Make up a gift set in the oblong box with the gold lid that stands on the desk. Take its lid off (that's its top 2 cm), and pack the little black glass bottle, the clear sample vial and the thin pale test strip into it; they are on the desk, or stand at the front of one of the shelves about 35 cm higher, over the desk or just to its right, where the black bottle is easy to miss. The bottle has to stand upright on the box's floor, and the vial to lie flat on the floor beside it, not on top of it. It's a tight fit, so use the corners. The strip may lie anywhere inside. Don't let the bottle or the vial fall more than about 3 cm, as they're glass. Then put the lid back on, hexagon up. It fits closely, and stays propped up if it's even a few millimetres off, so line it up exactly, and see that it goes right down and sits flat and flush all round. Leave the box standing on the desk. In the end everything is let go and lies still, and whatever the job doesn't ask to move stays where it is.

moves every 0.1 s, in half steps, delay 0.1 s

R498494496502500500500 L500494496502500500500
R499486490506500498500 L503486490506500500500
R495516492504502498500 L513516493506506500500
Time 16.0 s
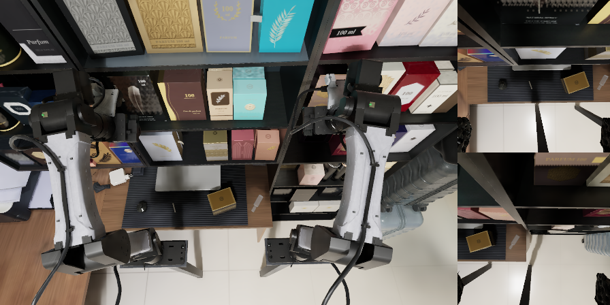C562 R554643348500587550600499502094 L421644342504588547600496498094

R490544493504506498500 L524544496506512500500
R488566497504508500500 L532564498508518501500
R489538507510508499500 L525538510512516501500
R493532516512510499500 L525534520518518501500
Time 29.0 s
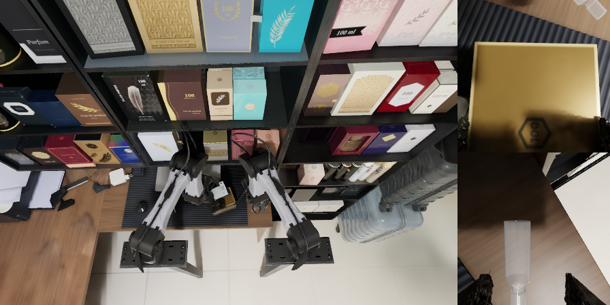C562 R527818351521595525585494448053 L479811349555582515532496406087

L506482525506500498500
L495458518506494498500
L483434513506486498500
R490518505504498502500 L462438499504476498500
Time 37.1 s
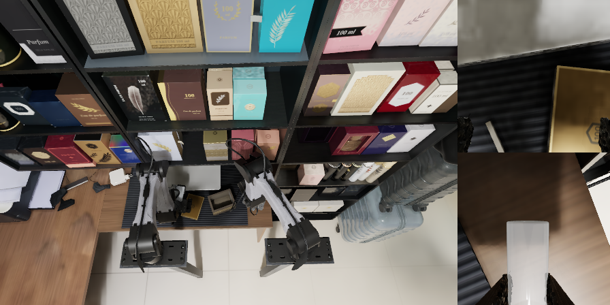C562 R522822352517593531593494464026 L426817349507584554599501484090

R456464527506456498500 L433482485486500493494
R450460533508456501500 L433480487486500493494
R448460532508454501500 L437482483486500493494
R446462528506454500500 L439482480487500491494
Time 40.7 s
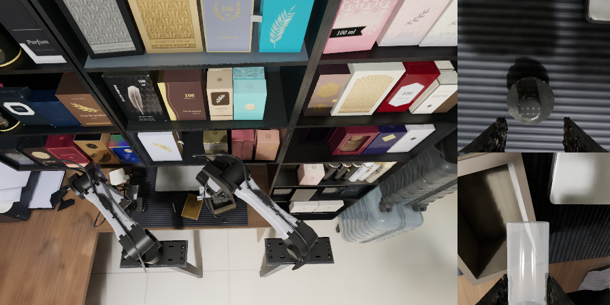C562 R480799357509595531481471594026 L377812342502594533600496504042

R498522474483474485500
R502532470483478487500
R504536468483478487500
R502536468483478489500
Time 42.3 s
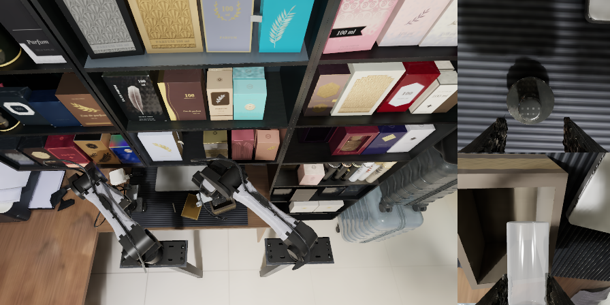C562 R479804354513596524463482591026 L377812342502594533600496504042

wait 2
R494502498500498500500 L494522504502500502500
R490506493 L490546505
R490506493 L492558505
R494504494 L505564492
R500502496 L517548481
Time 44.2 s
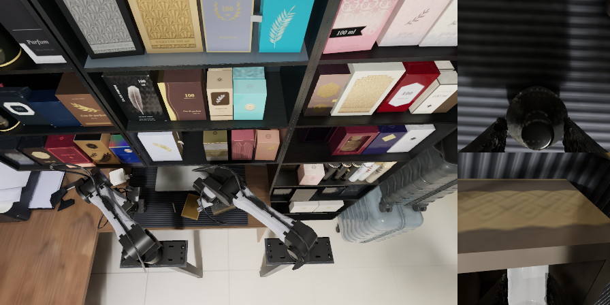C562 R478820353512596524462482591026 L375821343501594534600497505042

R498518504
R498514504
R500514502502500502500
R500514502
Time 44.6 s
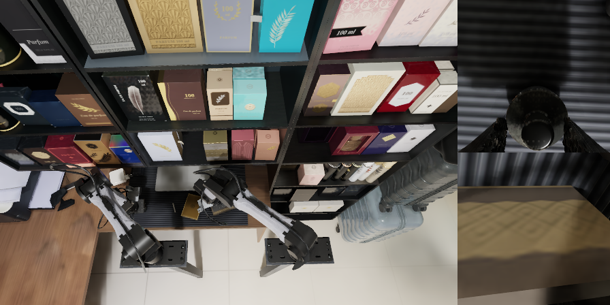C562 R477823353511596525462481591026 L375821343501594534600497505042

R500516502
R500516502
R502516500
R502516498
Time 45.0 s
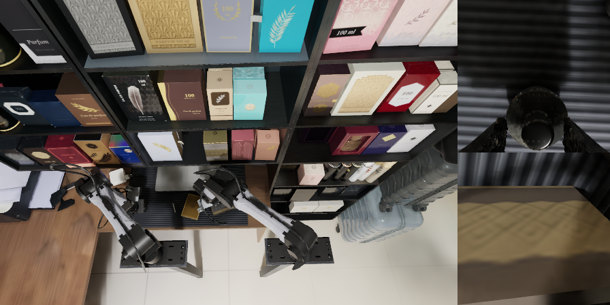C562 R477823353513596524462483591026 L375821343501594534600497505042

R502516500
R500516500
R500516500
R500514500504498504500
R500514500504498504500
R498516500504498504509
R498518498504498504500
R498518496
R494512498
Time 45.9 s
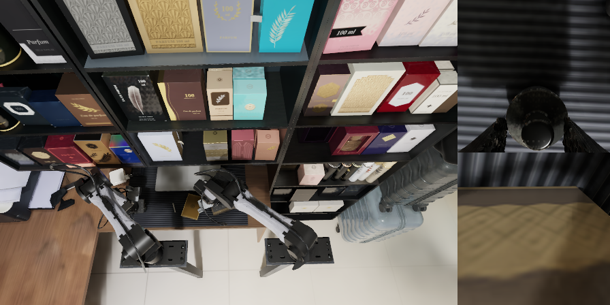C562 R478826353512596525462481591026 L375821343501594534600497505042

R486504503
R488504501
R488502499
R490500499
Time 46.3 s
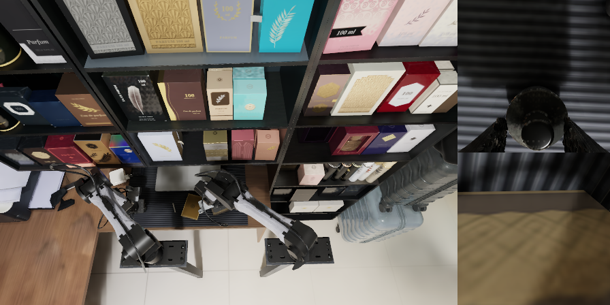C562 R478826353512596525462481590026 L375821343501594534600497505042

R492500499
R492498499
R492498499
R492498499
R494498500
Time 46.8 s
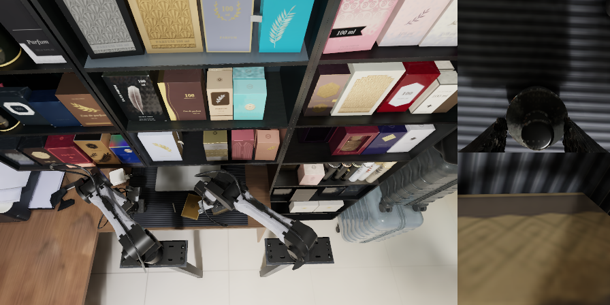C562 R477827353511596526462480590026 L375821343501594534600497505042

R496498500
hold
hold
hold
R500500500500500502514
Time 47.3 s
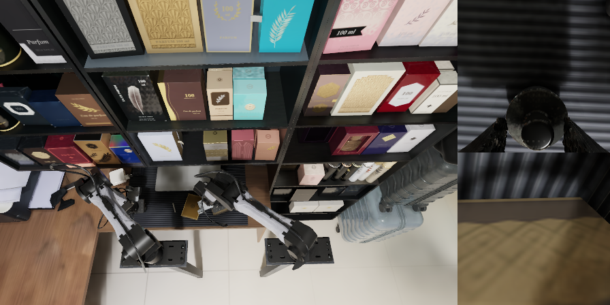C562 R477827353511596526461480590026 L375821343501594534600497505042

R500500500500500502506
hold
R502500496
R502500496
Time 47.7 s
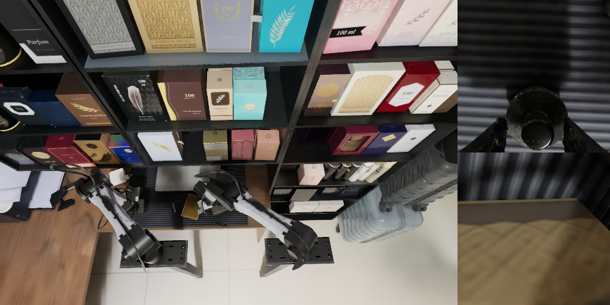C562 R476826353510596527462479590030 L375821343501594534600497505042

hold
R502500496
R492490505500500502500
R483480515502500504500
R485458511498500502500
R491436507496500502500
R494416506492502499500
R489406511492502499500
R491432515492504499495
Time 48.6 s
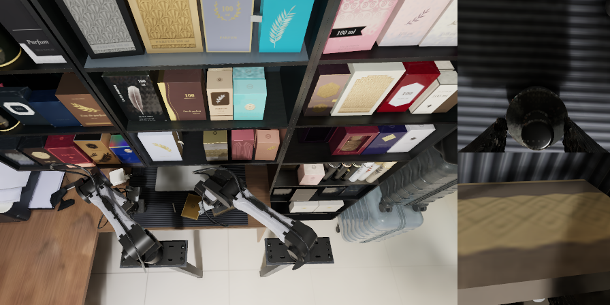C562 R479820350512597521461485591031 L375821343501594534600497505042

R499456512492504497495
R508480507490504495494
R516488501491504491494
R514488505492504493494
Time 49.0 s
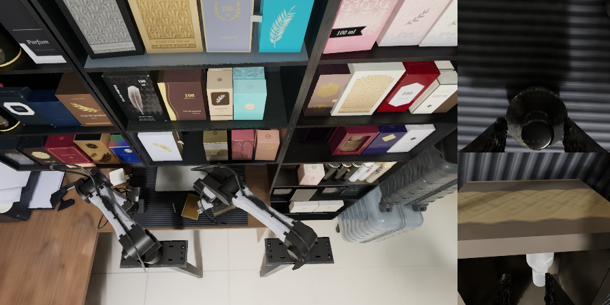C562 R478818349512598518461488591025 L375821343501594534600497505042

R511490509492504493494
R513492509490504493494
R515496509488506493494
R524502504485506491494
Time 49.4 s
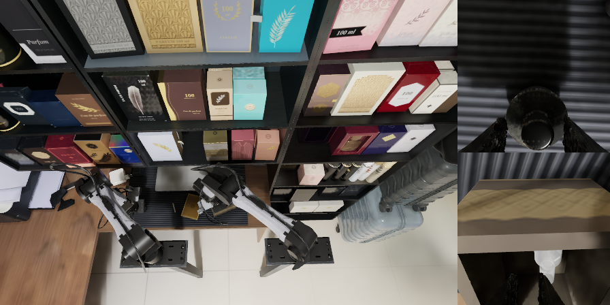C562 R478817348513598514461492592015 L375821343501594534600497505042

R530508496485506489494
R535508492487504489495
R533506490489504489495
R524502496493502491495
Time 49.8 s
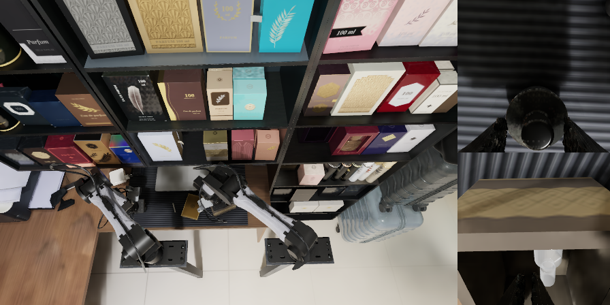C562 R479818347515598510463497593005 L375821343501594534600497505042

R522500502495502492500
R520500503496502494500
R518500505496502494500
R516500505496502494500
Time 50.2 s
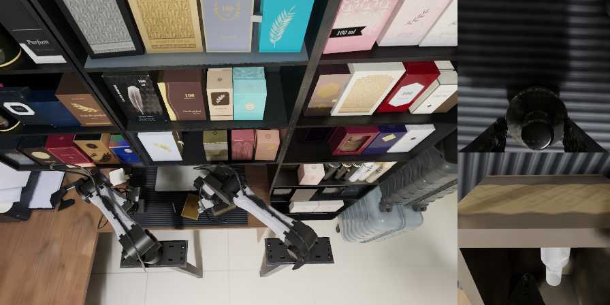C562 R480818347516598508463498593000 L375821343501594534600497505042

R512500503
R508500501
R506500498
hold
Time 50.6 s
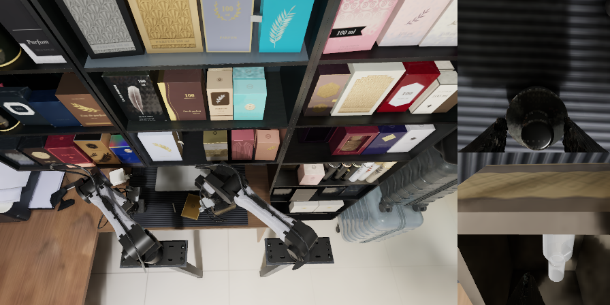C562 R482818347518598506463501593000 L375821343501594534600497505042

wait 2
R500514502508500503500
R502526504516498505500
R502536506522496506500
R503542508526496506500
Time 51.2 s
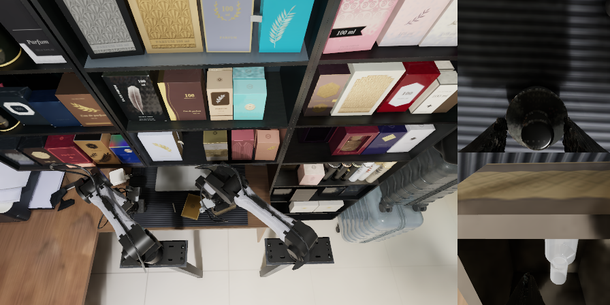C562 R483820347518598508463499593000 L375821343501594534600497505042

R499536510526496506500
R491528509524496506500
R485514511520498505500
R487508507514498505500
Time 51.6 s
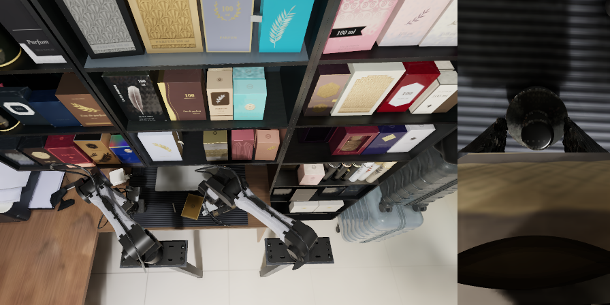C562 R484825348516597517462490592000 L375821343501594534600497505042

R481504511512500507500
R475504518513500509500
R466504524513500509500
R458502529515500511500
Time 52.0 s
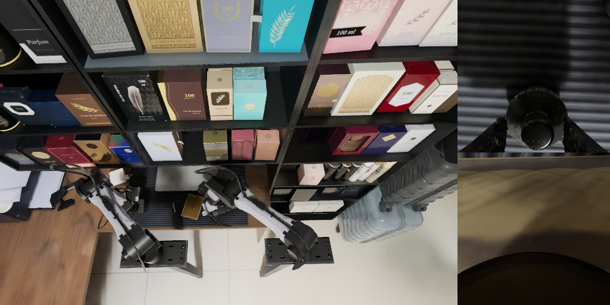C562 R483826349515597518462488592000 L375821343501594534600497505042

R452498529515498511500
R452494523513498511500
R461494517511498509500
R471494512512498507500
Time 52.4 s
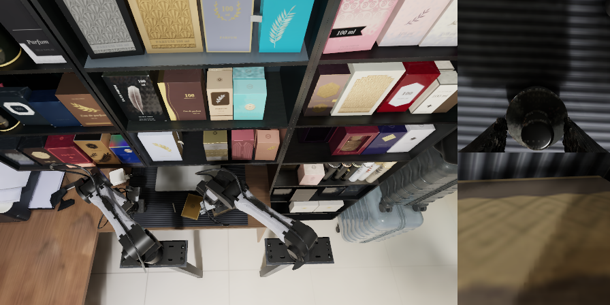C562 R479827351512597521462485591000 L375821343501594534600497505042

R467486518511500509500
R458476527513500511500
R467456520512498507500
R475438512508498505500
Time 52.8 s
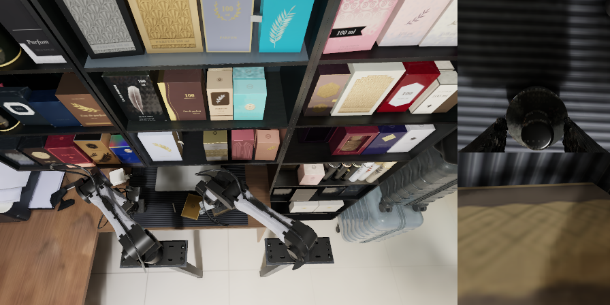C562 R479827351512597521461485591000 L375821343501594534600497505042

R473410516510498505500
R449384538513496511500
R436372552517494515500
R434370557519492517500
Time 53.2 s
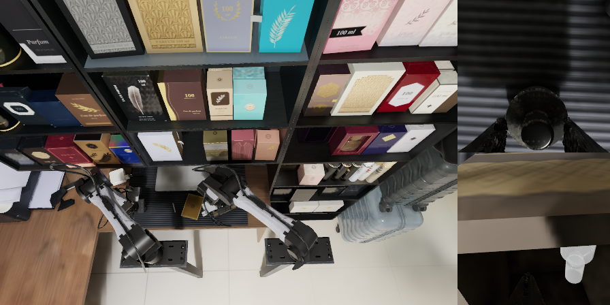C562 R483817348516597518460489591000 L375821343501594534600497505042

R449408544517494515500
R462446533513496511500
R474476522511498509500
R483484515510498507500
